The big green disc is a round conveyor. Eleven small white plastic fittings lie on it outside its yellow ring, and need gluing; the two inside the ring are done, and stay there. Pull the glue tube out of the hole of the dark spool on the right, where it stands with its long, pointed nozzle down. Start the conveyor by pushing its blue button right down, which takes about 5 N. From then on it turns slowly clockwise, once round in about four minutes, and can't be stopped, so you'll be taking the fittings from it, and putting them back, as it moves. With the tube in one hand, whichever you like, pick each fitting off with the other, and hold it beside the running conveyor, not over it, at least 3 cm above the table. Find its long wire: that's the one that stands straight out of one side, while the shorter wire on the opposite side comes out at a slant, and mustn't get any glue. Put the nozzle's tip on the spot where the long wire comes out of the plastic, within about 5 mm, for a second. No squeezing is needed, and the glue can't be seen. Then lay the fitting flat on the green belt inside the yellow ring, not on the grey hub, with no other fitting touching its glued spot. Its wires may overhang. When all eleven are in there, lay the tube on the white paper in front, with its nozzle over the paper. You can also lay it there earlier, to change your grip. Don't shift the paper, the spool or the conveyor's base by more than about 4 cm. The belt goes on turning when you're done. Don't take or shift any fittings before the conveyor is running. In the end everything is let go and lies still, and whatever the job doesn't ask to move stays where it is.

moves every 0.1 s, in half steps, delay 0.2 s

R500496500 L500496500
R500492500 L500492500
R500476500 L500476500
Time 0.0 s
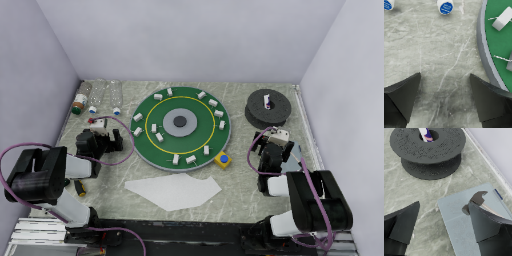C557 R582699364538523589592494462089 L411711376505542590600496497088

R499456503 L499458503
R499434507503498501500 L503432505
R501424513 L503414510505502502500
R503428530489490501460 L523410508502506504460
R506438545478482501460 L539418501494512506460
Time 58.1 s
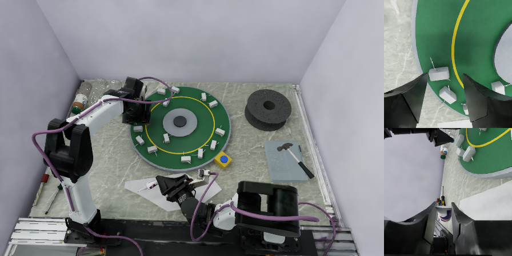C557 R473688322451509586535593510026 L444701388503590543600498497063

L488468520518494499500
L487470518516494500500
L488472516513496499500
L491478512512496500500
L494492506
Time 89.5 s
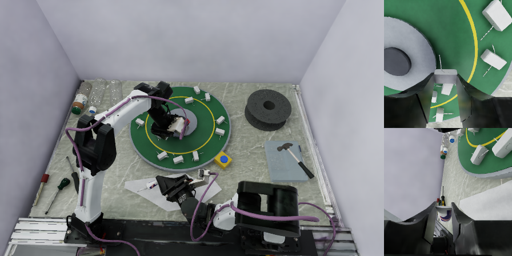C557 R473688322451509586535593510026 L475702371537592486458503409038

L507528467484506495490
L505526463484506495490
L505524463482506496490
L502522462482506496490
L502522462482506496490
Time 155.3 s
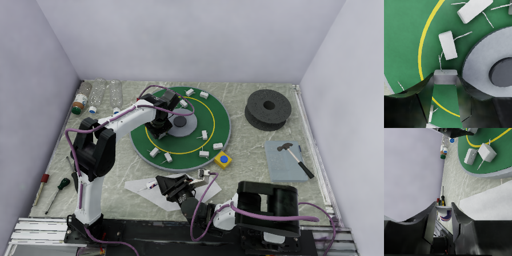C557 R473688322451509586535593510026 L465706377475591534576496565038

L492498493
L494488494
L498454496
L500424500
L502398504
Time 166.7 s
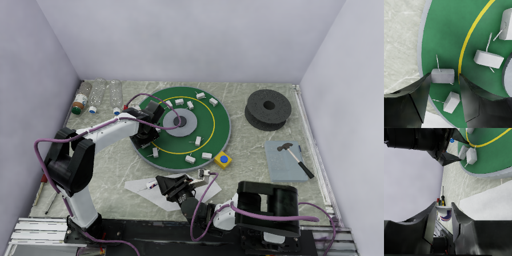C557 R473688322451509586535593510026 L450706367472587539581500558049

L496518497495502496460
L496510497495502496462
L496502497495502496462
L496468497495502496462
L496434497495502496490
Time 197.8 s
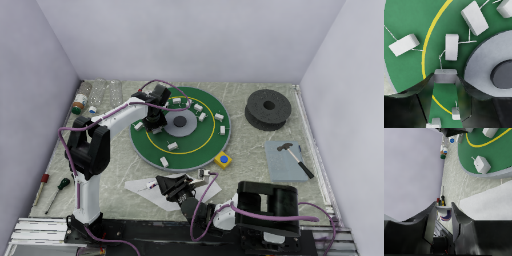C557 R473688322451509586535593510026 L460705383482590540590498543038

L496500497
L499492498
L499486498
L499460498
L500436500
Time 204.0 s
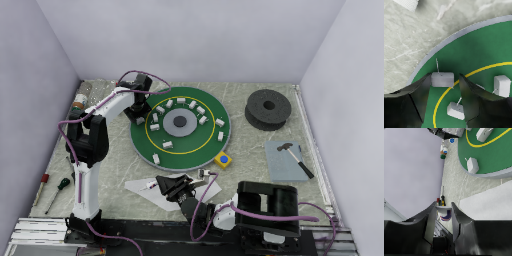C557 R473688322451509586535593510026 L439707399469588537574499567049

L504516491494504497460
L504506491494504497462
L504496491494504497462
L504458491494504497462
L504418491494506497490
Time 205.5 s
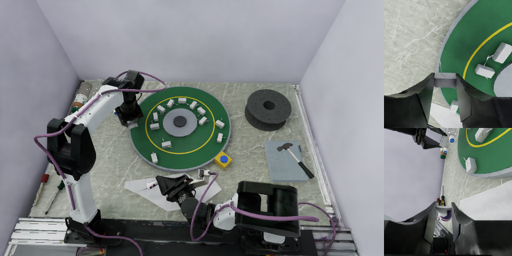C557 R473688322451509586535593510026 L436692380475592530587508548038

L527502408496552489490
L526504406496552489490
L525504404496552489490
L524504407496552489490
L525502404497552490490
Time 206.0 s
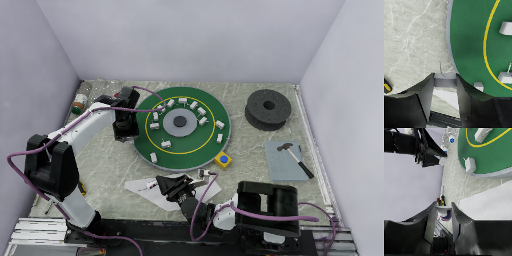C557 R473688322451509586535593510026 L436695363485594530597508525038

L524500402497552490490
L521500402497552490490
L520498400496552489490
L517502399496552489490
L518504396494552489490
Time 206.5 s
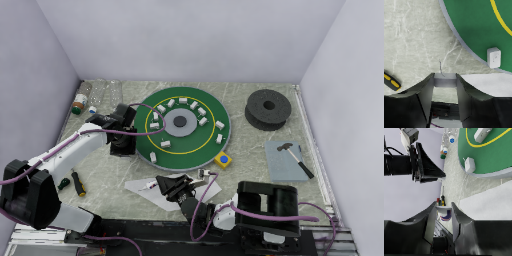C557 R473688322451509586535593510026 L437695345495595531600506499038

L516506393495552491490
L514508389493552492490
L510512385492550493490
L506512382490550494490
L507514384491550496490
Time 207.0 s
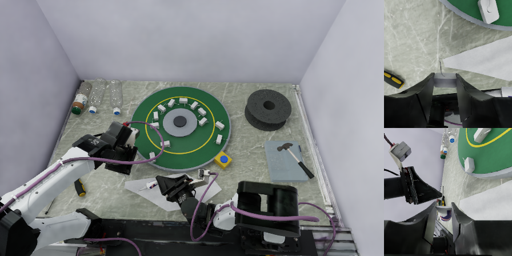C557 R473688322451509586535593510026 L438694331505594533597504475038

L507516389491548496490
L506518412489536497490
L514522431487530498490
L523524446488526500490
L527526453488524500490
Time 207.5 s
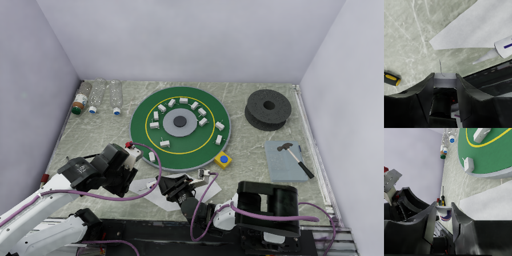C557 R473688322451509586535593510026 L440694315516593533587502451038

L526524465490516499490
L523522476492506498490
L526522481492504498490
L525520484494502497490
L525518486495502498490
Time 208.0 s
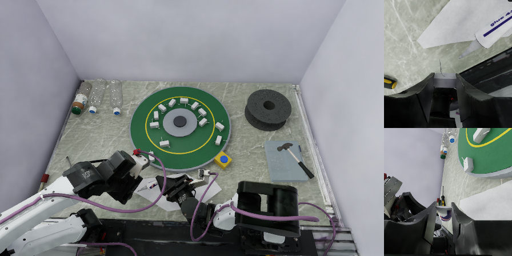C557 R473688322451509586535593510026 L444695309519594529581501441038

L519516489
L518514490
L518512492
L514510492
L511510491
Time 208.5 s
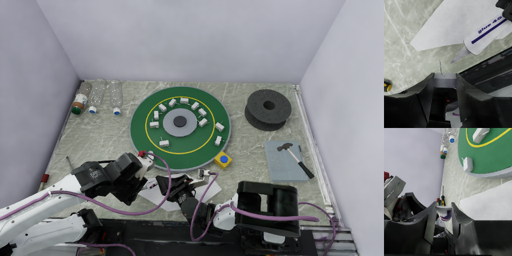C557 R473688322451509586535593510026 L447697309519594527580501440038

L508508493
L507506492
L506508490
L504508491
L504508491
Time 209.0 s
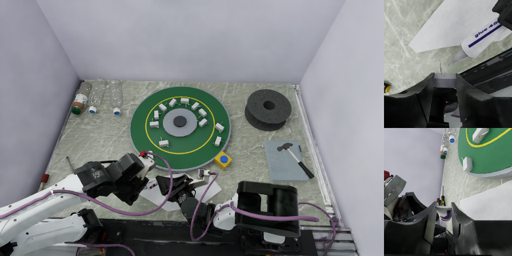C557 R473688322451509586535593510026 L448697309519594527581501441038

L502508492
L500506491
L501504493
L500502496
hold
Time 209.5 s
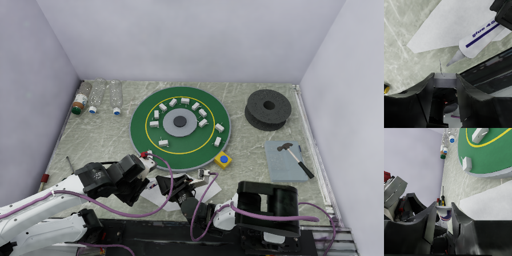C557 R473688322451509586535593510026 L449698308520594527580501440038

hold
L503498501
L506498503
L511496508
L516496512
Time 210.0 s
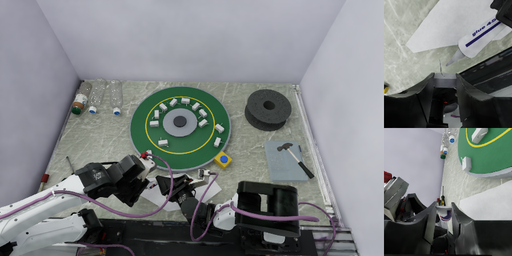C557 R473688322451509586535593510026 L449698308520594526580500440038

L519494514
L522490515
L526484518
L529482520503500494490
L526482518503500494490
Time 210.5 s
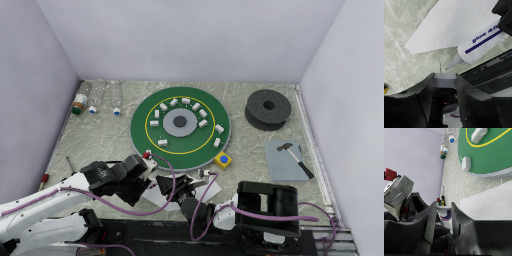C557 R473688322451509586535593510026 L449700308518595525580501440038

L521484513504500495490
L516484512
L515484510
L513484511
L513484511
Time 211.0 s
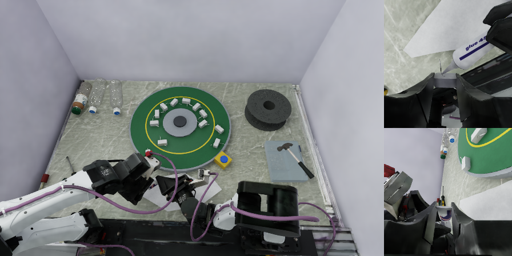C557 R473688322451509586535593510026 L451699309519595525580500440038

L510486510
L506492506
hold
hold
hold
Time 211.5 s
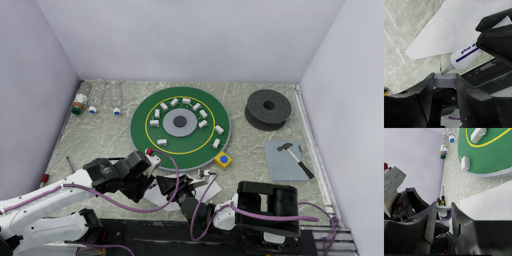C557 R473688322451509586535593510026 L453697311521594526580499440038

hold
hold
hold
hold
hold
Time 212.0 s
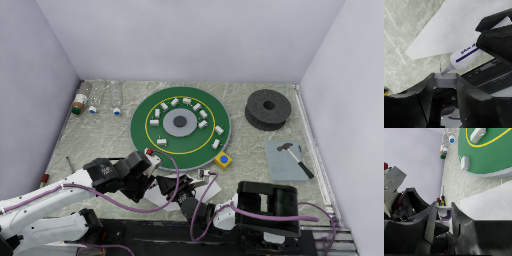C557 R473688322451509586535593510026 L453697311521594526580499440038

hold
hold
hold
hold
hold
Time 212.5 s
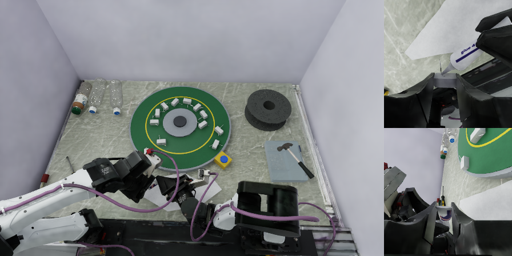C557 R473688322451509586535593510026 L453697311521594526580499440038

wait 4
L492502498
L488502495
L464502488
L442502477
L425506475498498501490
L414516472494496506490
L431522499491492509490
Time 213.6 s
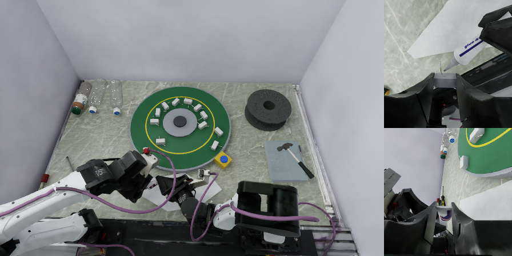C557 R473688322451509586535593510026 L451695311523593529580499441038

L453524523491490509490
L475522550492490507490
L490516569495488503490
L506504586502488499490
L516494599508488493490
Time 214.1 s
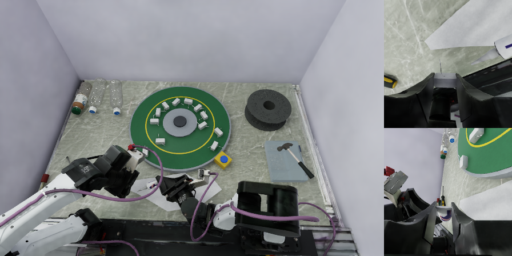C557 R473688322451509586535593510026 L440696313517594530586501449038

L519490601511488491490
L518494600511486494490
L517496598509484495490
L519496597509484495490
L517496598509480495490
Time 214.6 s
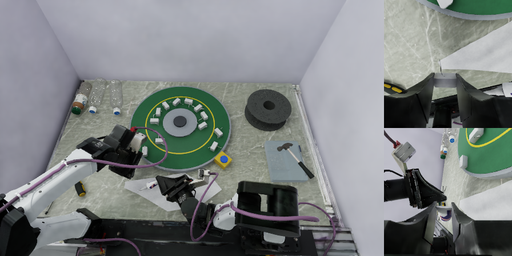C557 R473688322451509586535593510026 L441697330512595530591501459038

L517496598509478495490
L516496596509476495490
L515496597508474498490
L514496595508472498490
L515498594509472500490
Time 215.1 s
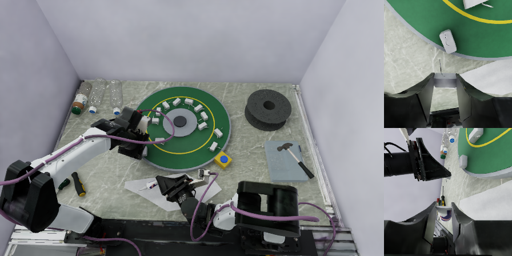C557 R473688322451509586535593510026 L446697347511594533594500467038

L516498592509472500490
L516498592509472500490
L516498592508472498490
L517498589508472498490
L517500584506472499490
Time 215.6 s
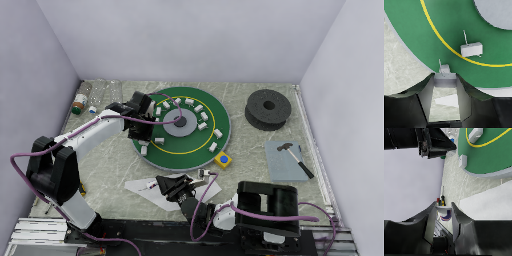C557 R473688322451509586535593510026 L453696366507592538598500481038

L515502581504472500490
L509512566503472501490
L505520550503474501490
L495534523499478503490
L490542510499484503490
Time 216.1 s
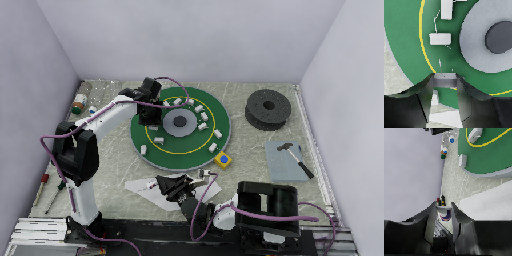C557 R473688322451509586535593510026 L460696384504590544600498494038

L489544506502490504490
L491544505504494503490
L489544501502494504490
L489542501
L489534501
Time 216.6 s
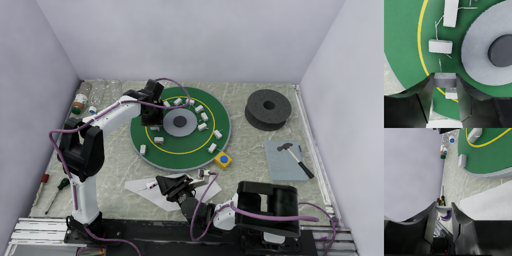C557 R473688322451509586535593510026 L460702386501590544600498500038

L489530501
L488526500
L486526499
L485524497
L485522497
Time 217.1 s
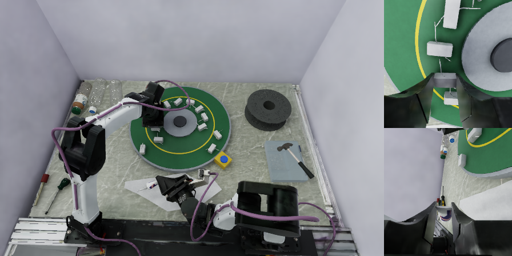C557 R473688322451509586535593510026 L460704387501590544600498501038

L486522496497498504516
L486522496497498504516
L487520498497498504516
L487520498
L487510498
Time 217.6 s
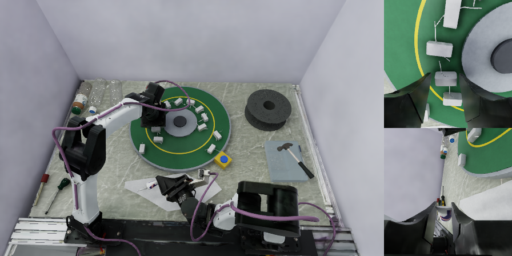C557 R473688322451509586535593510026 L460705387501590544600498501052

L487500498
L489464501
L491436500
L491418500
L492410502
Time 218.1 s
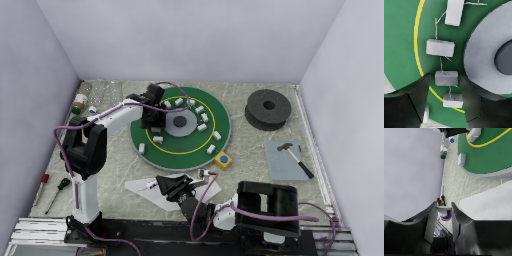C557 R473688322451509586535593510026 L460706386500590543600499501053

L489430497
L486448492
L486460492
L488464495
L491462500
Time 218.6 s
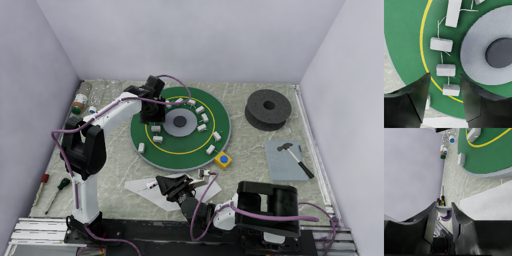C557 R473688322451509586535593510026 L460699387500591542600500501053

L492460502
L495462503506498499500
L496468502506498499500
L498476501
L501486502
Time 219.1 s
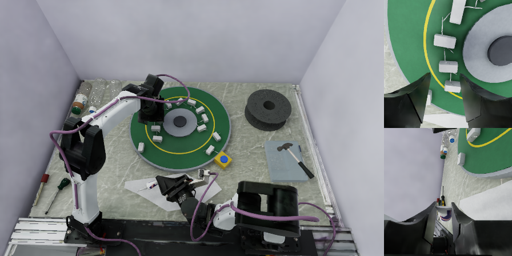C557 R473688322451509586535593510026 L459697387499591542600500502053

hold
L502504499
L502506499
L502506499
L502506499
L502506499
L502506499
L502506499
L502506499
L500506500
L504504498496506502500
L505502497495512503500
L517498489489528506500
L527496483486542508500
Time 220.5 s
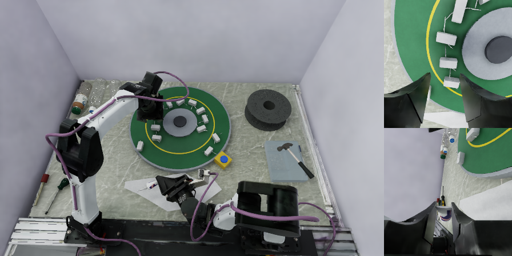C557 R473688322451509586535593510026 L458693387499590544600500502053

L540500473482554508507
L547510465476562511507
L554520457472566511505
L554522452472568511500
L551520451474568510500
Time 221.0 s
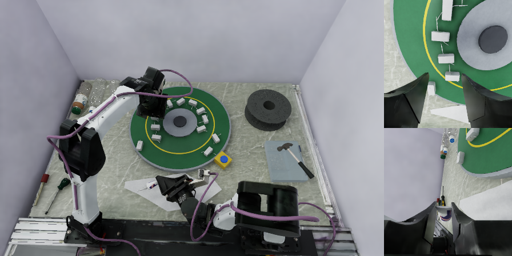C557 R473688322451509586535593510026 L461688387503590543599504486059

L548518451474568507500
L550518454478568505500
L552518453477570504500
L552520453479570503500
L555520454478570501500
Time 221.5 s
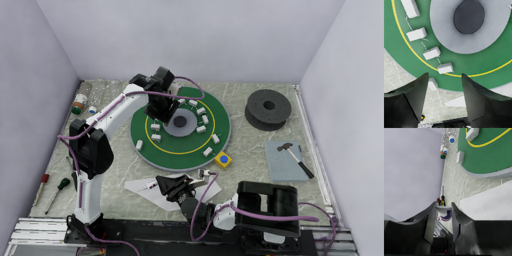C557 R473688322451509586535593510026 L470687381512594531586506449059

L554520452479570500500
L554520452481570499500
L553522450482570496500
L554522452482570496500
L555522454483570494500
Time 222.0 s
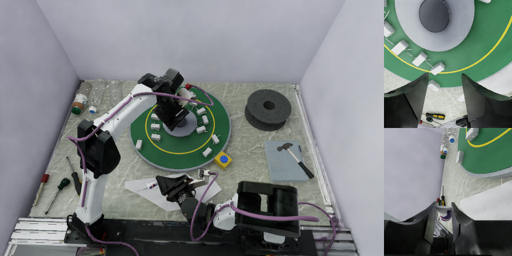C557 R473688322451509586535593510026 L477686375519596520562504422059

L555522454484570493500
L555524451485570490500
L557522450484570488500
L558522452486570487500
L560524451487570484500
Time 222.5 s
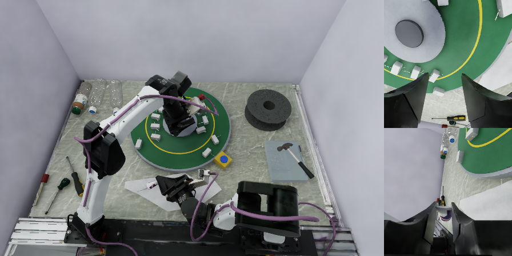C557 R473688322451509586535593510026 L485687370526596509530500405059

L558526448487570484500
L558526448488568482500
L558530448488568482500
L558530448489568481500
L558534448488568479500
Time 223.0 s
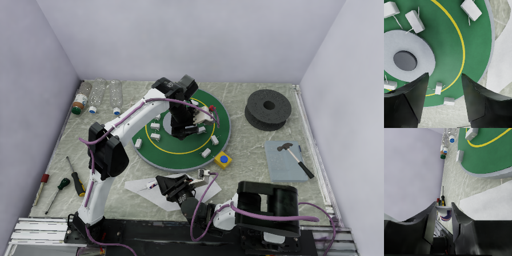C557 R473688322451509586535593510026 L493687366534594498495500400059

L559536445488568479500
L559540445489568476500
L558540443489568476500
L557542441490566474500
L557540446490560474500
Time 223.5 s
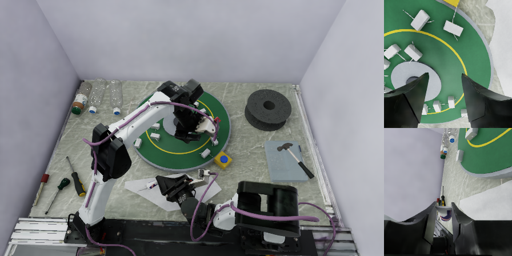C557 R473688322451509586535593510026 L501687361540591487461505408059

L548538451490550478500
L547532456490546478500
L541534459490542478500
L537538459488540479500
L531538460488534482500
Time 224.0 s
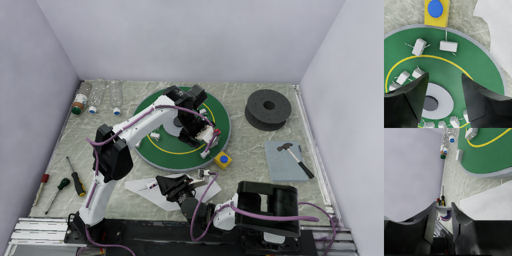C557 R473688322451509586535593510026 L507689357545587478438513423059

L527540462487528484500
L525540463488524486500
L522538465487520489500
L521532468485516490500
L520526471485512490500
